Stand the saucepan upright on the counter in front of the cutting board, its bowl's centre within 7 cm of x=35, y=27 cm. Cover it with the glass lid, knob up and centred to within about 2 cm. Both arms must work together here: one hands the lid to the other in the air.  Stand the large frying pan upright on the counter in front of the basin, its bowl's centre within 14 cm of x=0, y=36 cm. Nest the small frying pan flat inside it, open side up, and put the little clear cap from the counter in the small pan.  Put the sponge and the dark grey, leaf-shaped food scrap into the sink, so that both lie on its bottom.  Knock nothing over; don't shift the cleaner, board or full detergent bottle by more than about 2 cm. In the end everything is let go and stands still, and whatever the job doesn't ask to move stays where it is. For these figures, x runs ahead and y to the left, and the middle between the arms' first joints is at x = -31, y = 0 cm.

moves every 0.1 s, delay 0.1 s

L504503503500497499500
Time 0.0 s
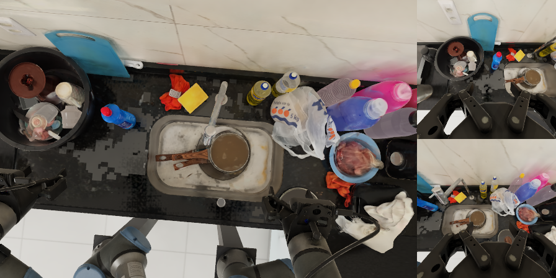C588 R549677226505586550600499492087 L393681238505588547600499492087

L507507505500494498500
L517517512499486494500
L524524517499480492500
L534533524499473489500
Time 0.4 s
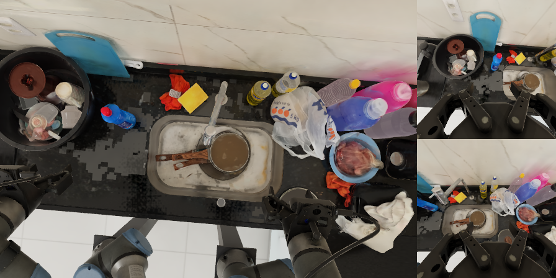C588 R549677226505586550600499492087 L398686242503588547599493507087

L537536526499470488500
L540539528498468487500
L540539528498468487500
L540539528498468487500
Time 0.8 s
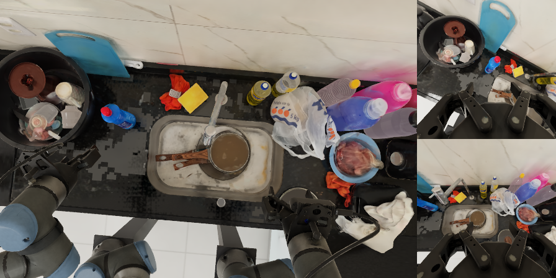C588 R549677226505586550600499492087 L412699252498589546587479545087

L540539528499467487500
L541540529499467487500
L542541529499468487500
L543542530498468487500
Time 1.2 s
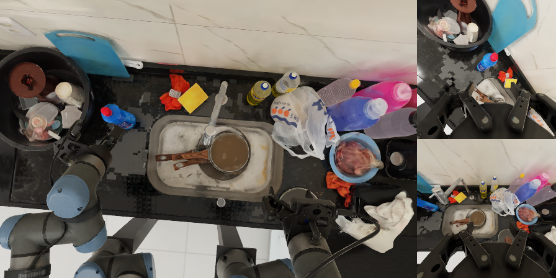C588 R549677226505586550600499492087 L427714262495590543557467576087

L544541531499468487500
L546542532499467487500
L547543532499468487500
L547544533498468487500
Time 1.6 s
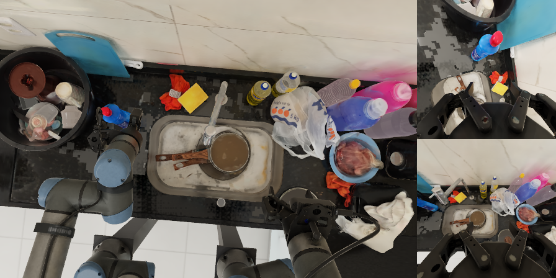C588 R549677226505586550600499492087 L444729273493592539515463591087

L547544533498468487500
L547544533499467487500
L548544533499467487500
L545544532499470488500
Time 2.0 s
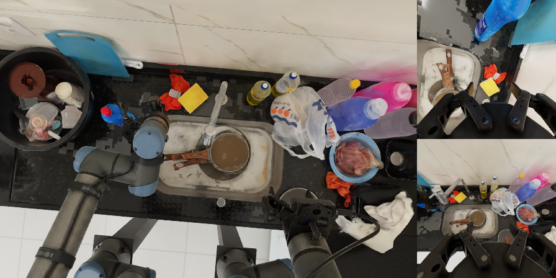C588 R549677226505586550600499492087 L458743284494594535477465591087

L543544531499472489500
L537544527499477491500
L533544526499481492500
L524541521499488495500
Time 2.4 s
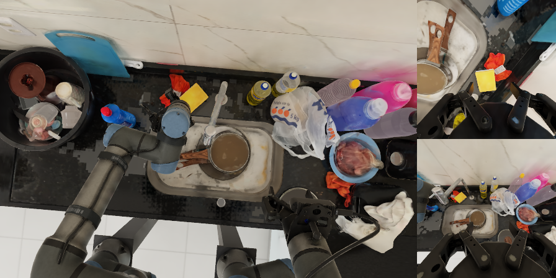C588 R549677226505586550600499492087 L474761296495595531441472576087

L519538519500492497500
L511527512500496499500
L507519508
L503508503
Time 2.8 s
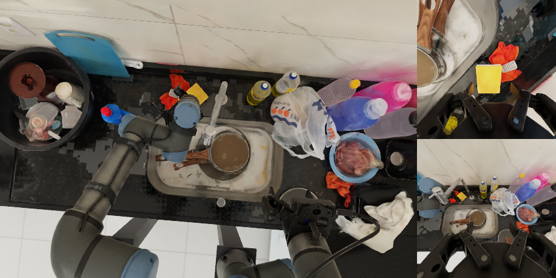C588 R549677226505586550600499492087 L479772300495595530435474571087

L502504502
hold
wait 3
L500507501
L500514501499501500500
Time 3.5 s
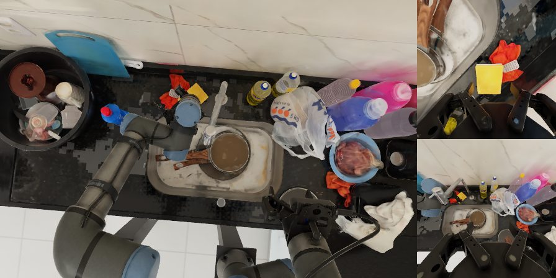C588 R549677226505586550600499492087 L480773301495595530435474571087

L500521502
L499523502
L498520503
L497517503
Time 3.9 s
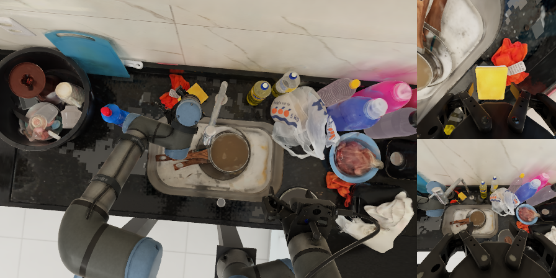C588 R549677226505586550600499492087 L480781302496595530436475572087

L497513502
L497512502
L499507501500500499460
L499503500500500499460
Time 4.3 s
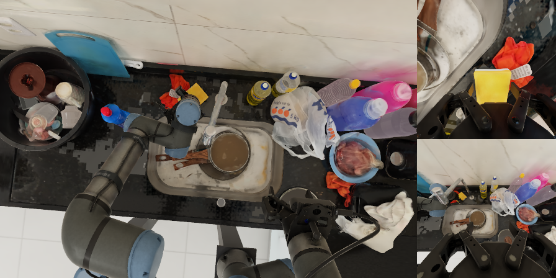C588 R549677226505586550600499492087 L479785303496595530435475572087

L500500500500500499460
L499500500500500500460
L499499500500500500460
L499499500500500500460
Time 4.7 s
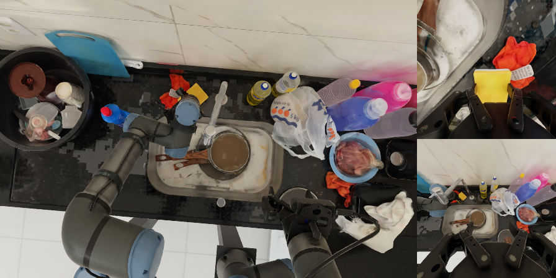C588 R549677226505586550600499492087 L479785303496595530435475572069

L499499500500500500460
L500500500
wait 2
L500493497
L501486494
L499478483499497499490
L497476475498494498490
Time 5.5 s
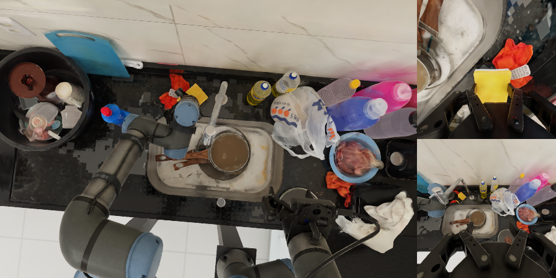C588 R549677226505586550600499492087 L479782301496595530435475572069

L489483458496487496490
L484492448495481495490
L478505439494476494490
L477510438494474493490
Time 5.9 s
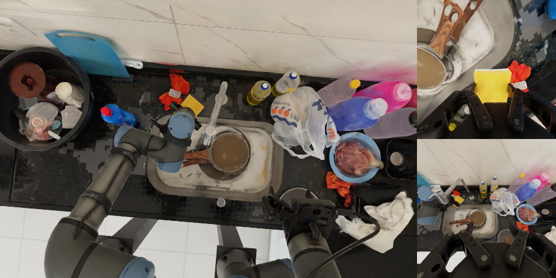C588 R549677226505586550600499492087 L473777283496597523420483557069

L479522447494474493490
L482529457494475493490
L487544474495478494490
L490553482495481495490
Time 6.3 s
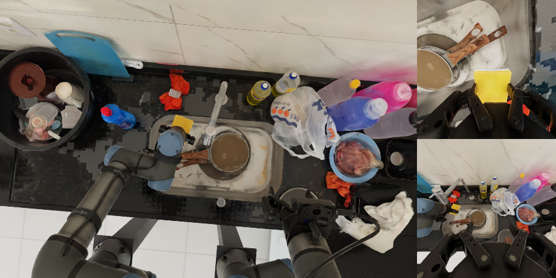C588 R549677226505586550600499492087 L466787266499599515405494530069

L495564494496485496490
L497569499497489497490
L499569502498493498490
L499564502499496499490
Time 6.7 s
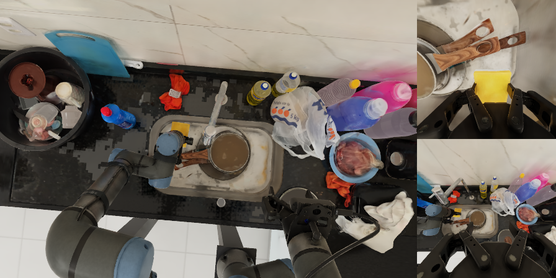C588 R549677226505586550600499492087 L465811265501599510401499515069

L500550502
L500540501
L500525500
L500518500
